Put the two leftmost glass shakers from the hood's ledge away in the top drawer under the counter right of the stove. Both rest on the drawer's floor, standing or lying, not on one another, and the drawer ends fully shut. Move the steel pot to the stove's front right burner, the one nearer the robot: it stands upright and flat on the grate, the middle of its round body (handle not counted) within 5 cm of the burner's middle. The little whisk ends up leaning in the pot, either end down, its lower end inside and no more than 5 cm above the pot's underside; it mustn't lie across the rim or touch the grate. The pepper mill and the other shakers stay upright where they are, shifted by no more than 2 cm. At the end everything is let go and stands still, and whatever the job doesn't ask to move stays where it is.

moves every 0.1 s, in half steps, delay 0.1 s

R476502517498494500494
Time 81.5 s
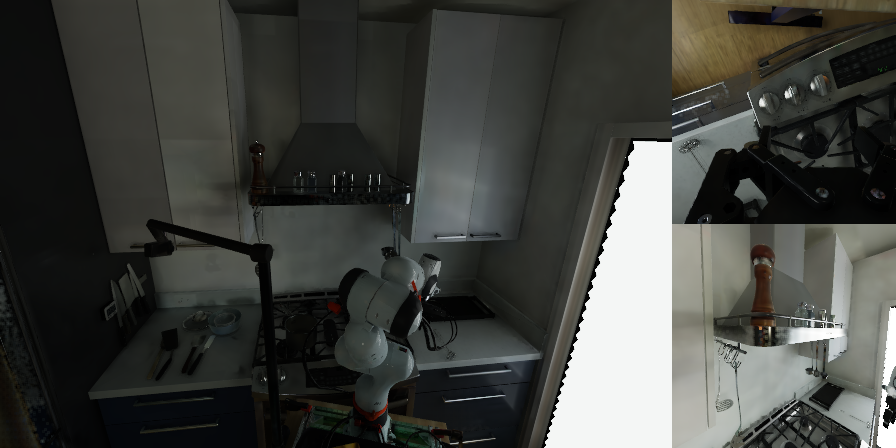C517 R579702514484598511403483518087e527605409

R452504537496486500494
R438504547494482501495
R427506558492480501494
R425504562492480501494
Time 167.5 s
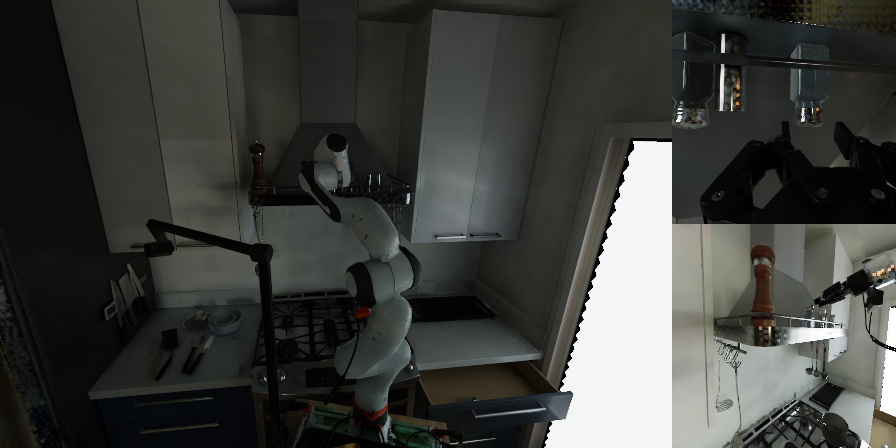C517 R475544572473537589404500470051e533598431

R482502554506500503500
R490498533506500503500
R494498517506500503500
R497500512506500503500
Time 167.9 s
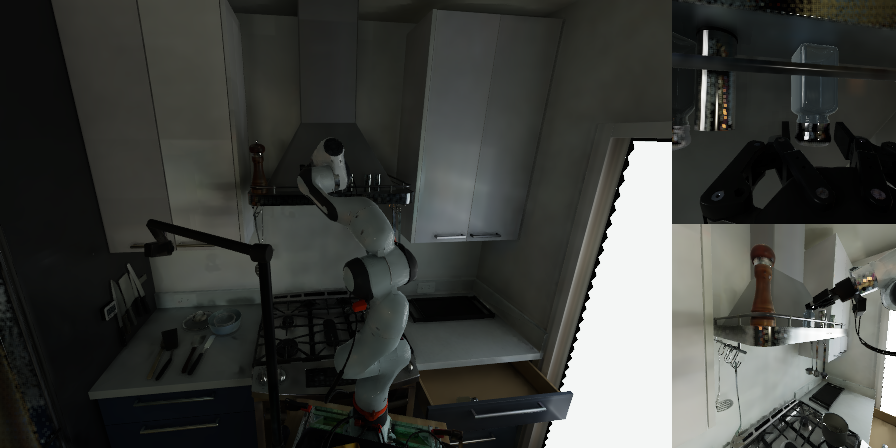C517 R473547577472536589405500470051e532597435

R499500510506502503460
R499500508504502502460
R501496506504502502460
R502494504504502502461
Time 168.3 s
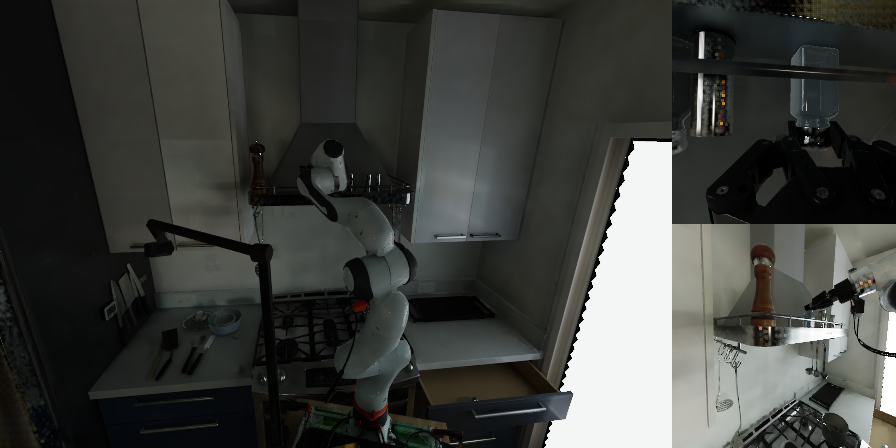C517 R473548578472536589405501470035e532597435

R502494504504502502465
R502494504504502502465
R502494504504502502465
R502494502
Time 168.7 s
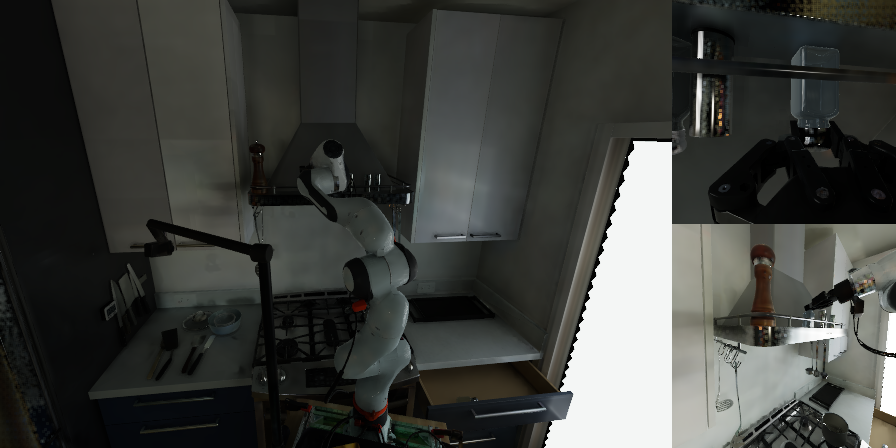C517 R472547578472535589405500470035e532597435

R502494500
R502496500
hold
R500470500
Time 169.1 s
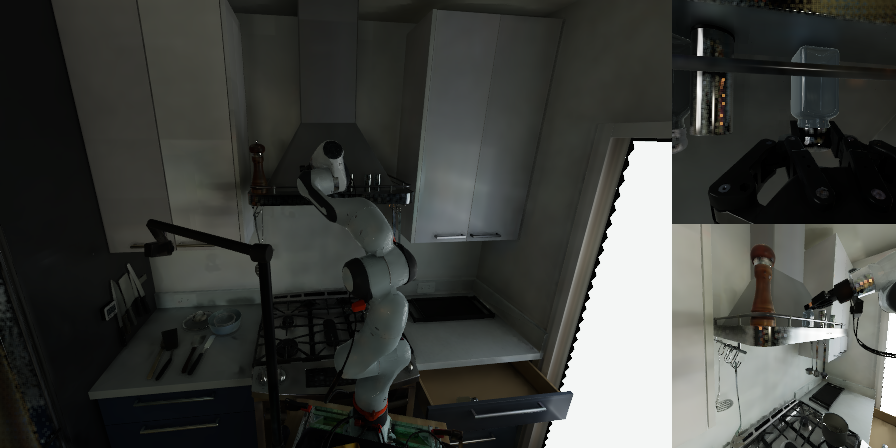C517 R473547578472534590404500471035e531597435

R500442500
R500416500
R497406506
R495430511
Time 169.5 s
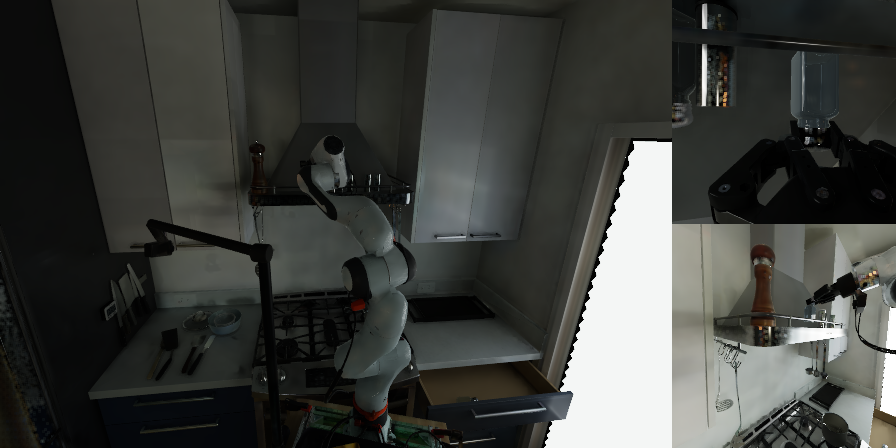C517 R474538576473532591404500471035e531597437

R494458519
R493482523
R494494519494498497490
R494498513494498497490
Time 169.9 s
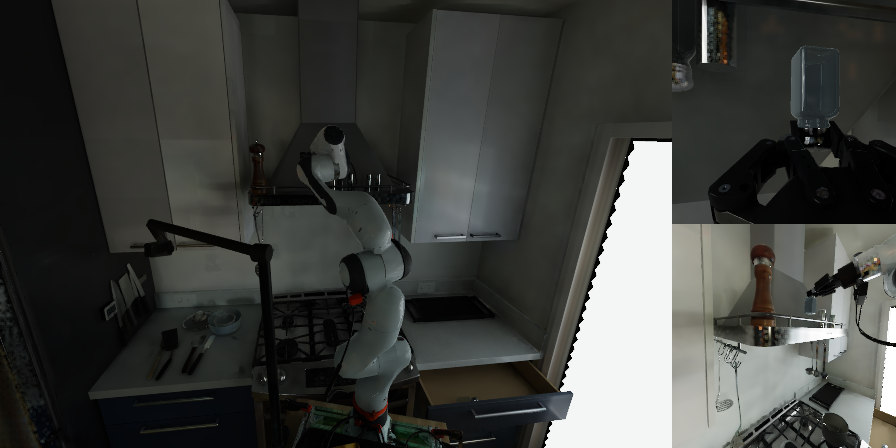C517 R473533577472532591404500471035e529596442

R495498509494498497490
R495494506
R498490502
R498490498
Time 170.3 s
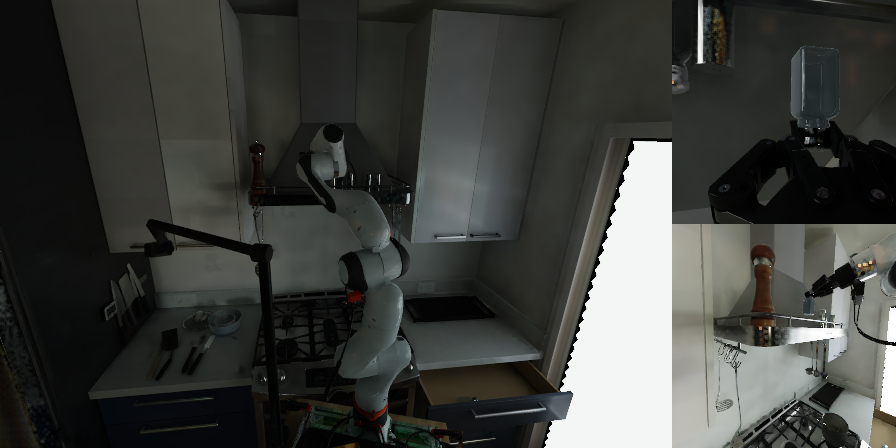C517 R473533579473534590404499471035e528596444

R498494496
R498498496
hold
hold
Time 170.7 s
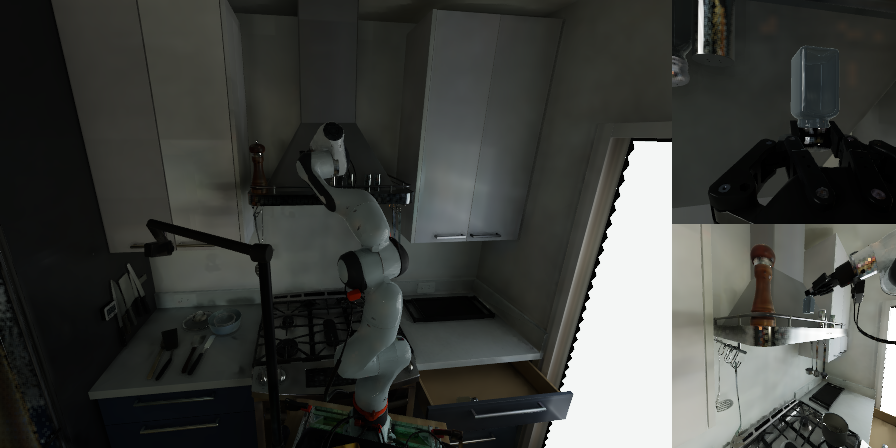C517 R473532579472534590404500471035e528596445

hold
hold
hold
hold
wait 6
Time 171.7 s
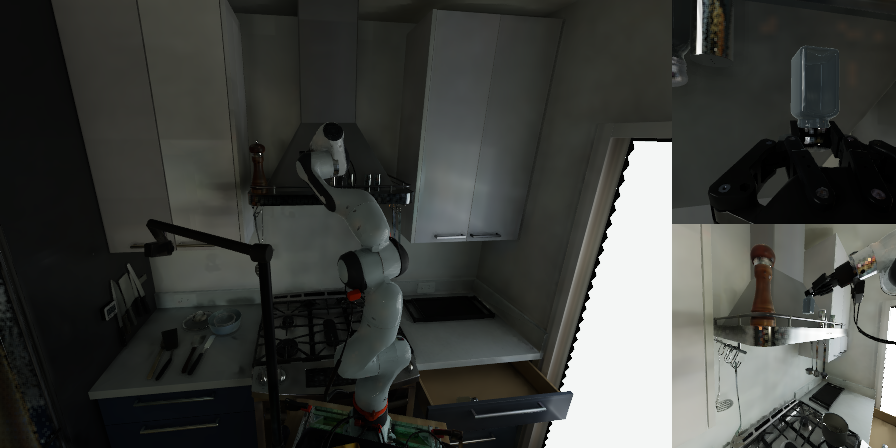C517 R473533579472535590404500470035e528596445

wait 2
R508500469
R513502439
R515502421
R519508406
